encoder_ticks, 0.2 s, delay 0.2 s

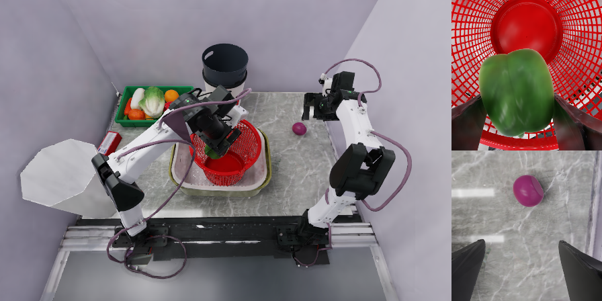R joints -13 102 93 -45 -7 -9, 435 -385 199, 60 0 -80, -2 -100 -1, 89. L joints -50 104 115 -76 -2 -1, 257 20 259, 29 -30 -91, -74 -68 -2, 72. Camera -124 7 864, 51 -3 -86, -2 -100 2
1903,3209,3107,1534,1972,1949,89,1483,3233,3358,1184,2030,2039,72

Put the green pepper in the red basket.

1903,3209,3107,1534,1972,1949,90,1484,3214,3185,1365,2041,2046,32
